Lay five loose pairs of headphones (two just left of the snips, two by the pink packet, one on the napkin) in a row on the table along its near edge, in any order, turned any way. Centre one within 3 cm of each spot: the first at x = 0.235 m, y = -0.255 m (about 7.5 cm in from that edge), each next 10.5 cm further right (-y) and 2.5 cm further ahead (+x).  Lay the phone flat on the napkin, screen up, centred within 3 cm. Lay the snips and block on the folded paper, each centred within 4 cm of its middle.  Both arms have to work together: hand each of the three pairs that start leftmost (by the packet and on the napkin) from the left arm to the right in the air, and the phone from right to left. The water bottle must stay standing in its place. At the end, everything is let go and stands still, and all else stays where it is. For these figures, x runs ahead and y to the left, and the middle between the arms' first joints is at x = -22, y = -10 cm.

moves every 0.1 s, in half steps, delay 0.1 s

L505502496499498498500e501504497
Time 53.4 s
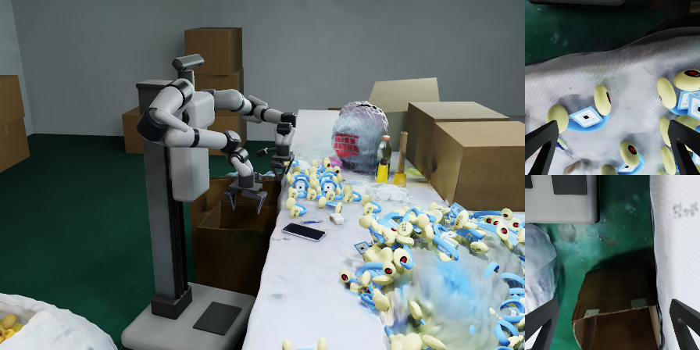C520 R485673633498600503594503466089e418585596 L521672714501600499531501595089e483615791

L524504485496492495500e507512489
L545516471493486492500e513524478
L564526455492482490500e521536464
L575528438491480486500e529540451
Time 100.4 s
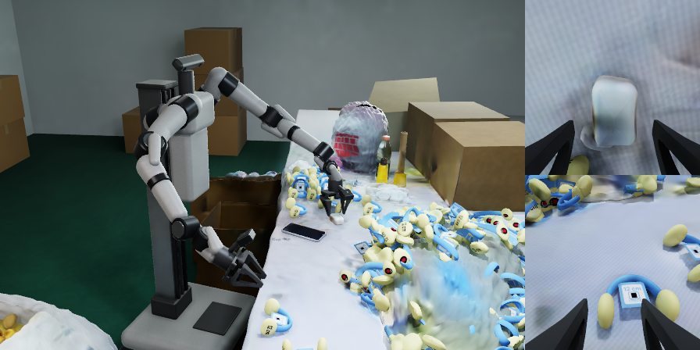C520 R500677526586547480479496402043e415603593 L573697676505599484406500467063e509611728

L501510497
L501508497498498501495
L501506497498498501495
L501504497498498501493
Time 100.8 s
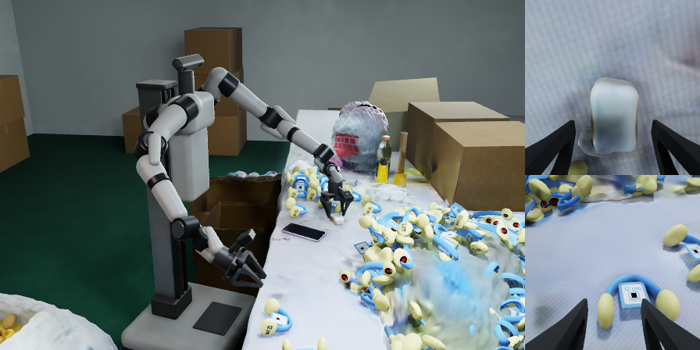C520 R500677526586547480479496402043e415603593 L573699676505599484406500467060e509611727

hold
hold
hold
hold
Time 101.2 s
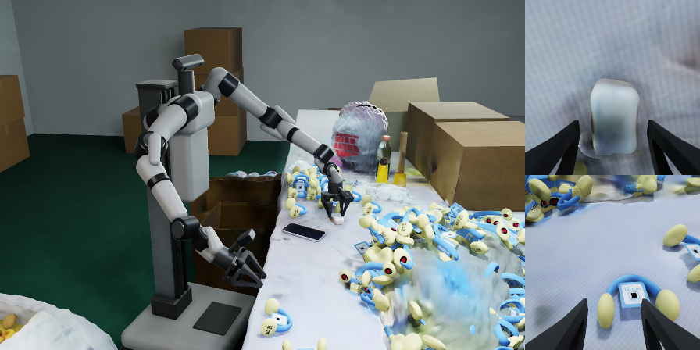C520 R500677526586547480479496402043e415603593 L573699676505599484406500466055e509612726

hold
hold
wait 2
L500500500500500500495
L500500500500500500495
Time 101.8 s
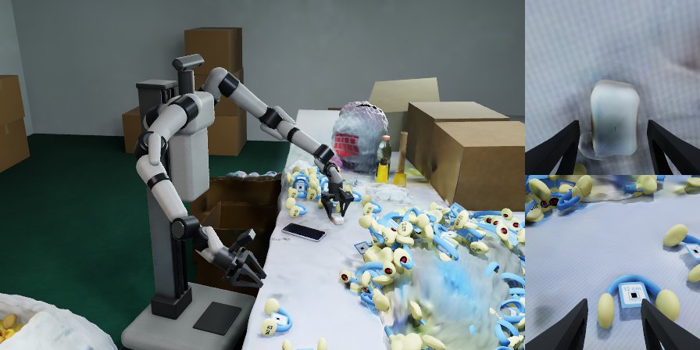C520 R500677526586547480479496402043e415603593 L573699675505599484406499466053e509612726

L500500500500500500490
L500500500500500500490
L500500500500500500490
L500500500500500500490
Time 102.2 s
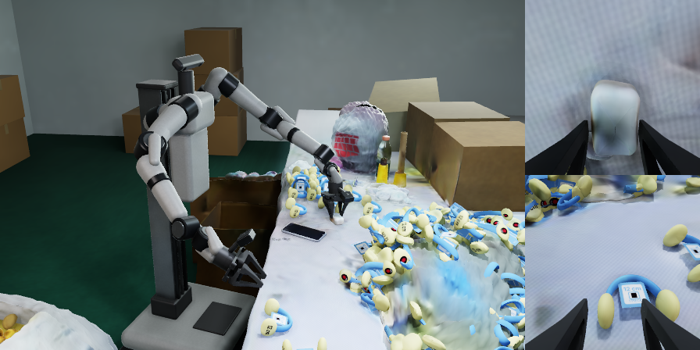C520 R500677526586547480479496402043e415603593 L573699675505599484406499466039e509612726

L500500500500500500490
L500500500500500500490
L500500500500500500495
L500500500500500500495
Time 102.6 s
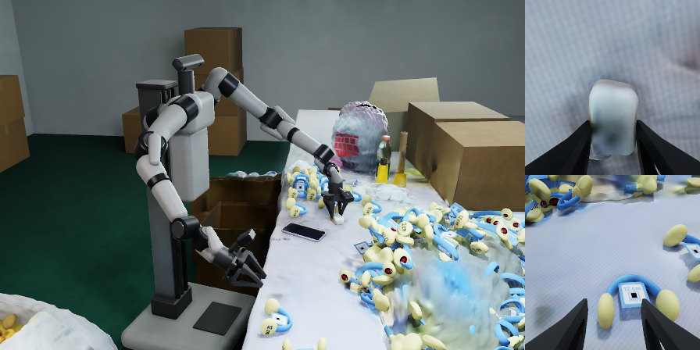C520 R500677526586547480479496402043e415603593 L573699675505599484406499466036e509612726

L500480500500500500495
L500458500500500500505
L500430506
L509406512
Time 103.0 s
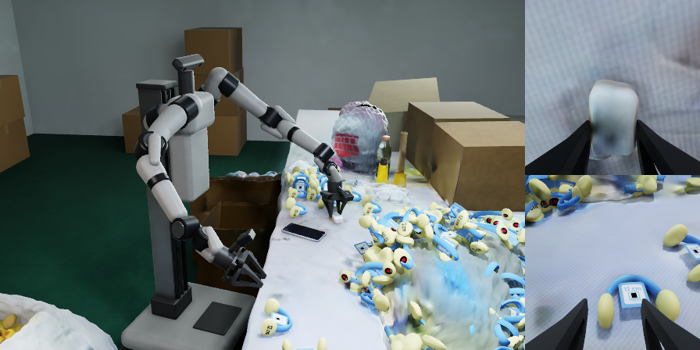C520 R500677526586547480479496402043e415603593 L572697676504599484406498465036e509610728

L512396521
L510400526
L505422524
L502438516
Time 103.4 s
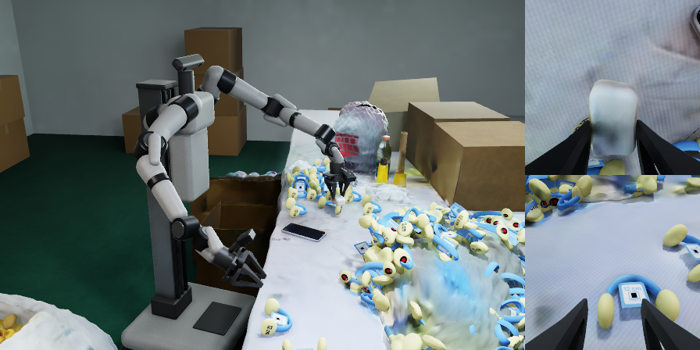C520 R500677526586547480479496402043e415603593 L574679680505598483406499465036e510602735

L494468507
L494488500
L490498497
L490498495
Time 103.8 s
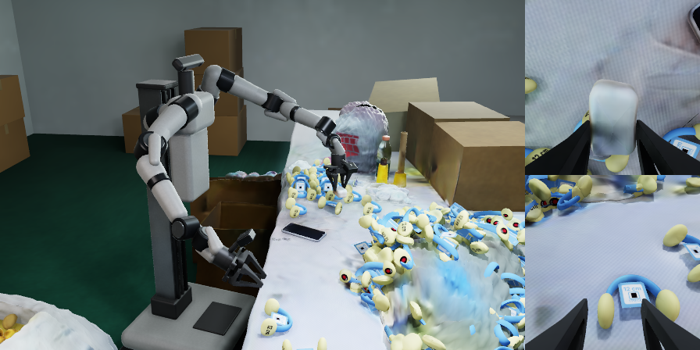C520 R500677526586547480479496402043e415603593 L575673682506598483407499464036e511598738

L492498496
L492496496
L494496496
L497496497
hold
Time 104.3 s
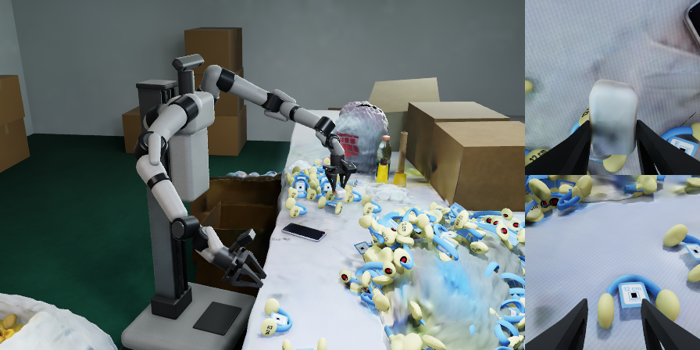C520 R500677526586547480479496402043e415603593 L574673681505599484406499465036e510598738

hold
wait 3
L507502506499500498500e500502504
L527506526498500494500e499506515
L555514556496498489500e498512530
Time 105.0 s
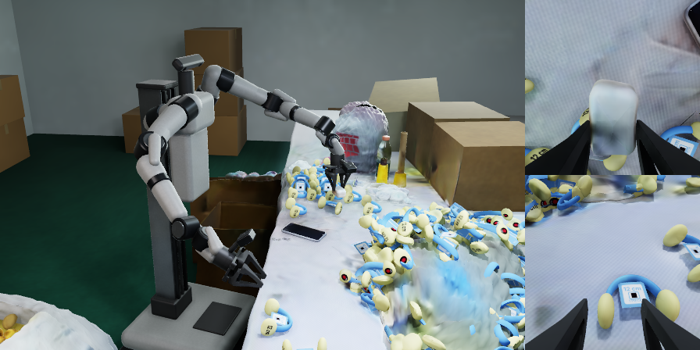C520 R500677526586547480479496402043e415603593 L575673682506598484406500466036e510598739

L580518590494496485500e497518544
L592530628496496482500e495524555
L594538666499494481500e489524564
L588542702506494481500e485524569
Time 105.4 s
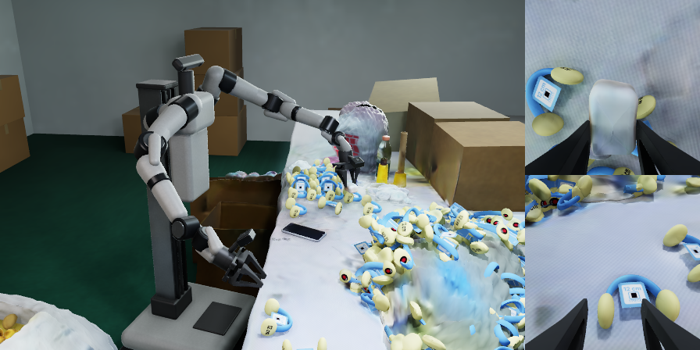C520 R500677526586547480479496402043e415603593 L590674697518596478406510468036e510600747

L572542723511498483500e482522571
L551538731515502484500e478520572
L529534734521504488500e474516569
L506530728523506494500e472512564
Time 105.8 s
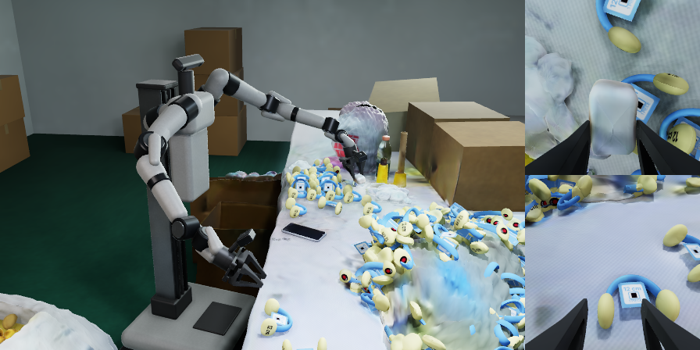C520 R500677526586547480479496402043e415603593 L605679737531594484407526472036e506604761

L487524712524508495500e472506557
L476518688523508500500e474502550
L470512660520506503500e479502540
L471510622516504503500e483500530
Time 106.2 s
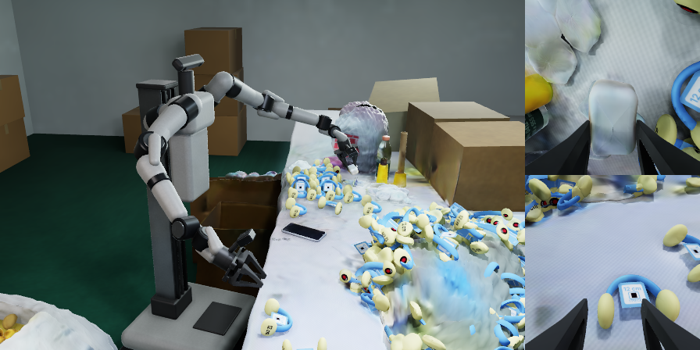C520 R500677526586547480479496402043e415603593 L603681774534594496407533484036e501605771

L479508576510502503500e489500517
L489508540e496502506
L494506519
L495508515
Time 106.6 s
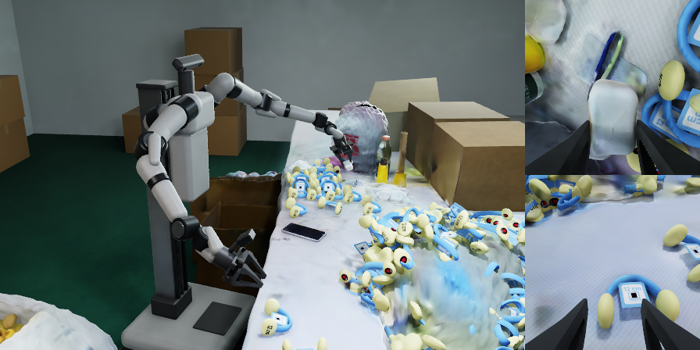C520 R500677526586547480479496402043e415603593 L601681785533594500406533489036e499605775

L495508515
L495508515
L493508515
L495506510
L498504505
